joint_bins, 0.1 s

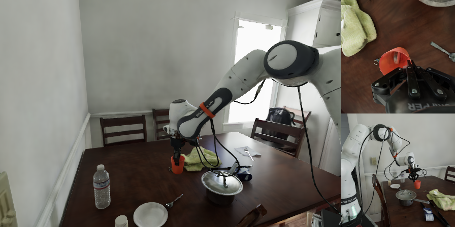R joints -28 33 23 -106 -29 140 -18, 654 -102 129, 7 -13 -99, -50 85 -15, 4. Camera 179 566 581, 61 -77 -22, -78 -62 3

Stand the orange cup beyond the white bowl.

129 128 127 128 127 128 130 0
